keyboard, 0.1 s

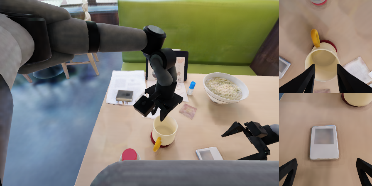R 339 500 210, -78 62 -10, -13 0 99, 89. L 65 387 271, -10 98 -18, -71 5 70, 34. Base. Camera 565, 0 72 70, 100 0 0

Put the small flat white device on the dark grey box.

R> a2 f3 s2 q1
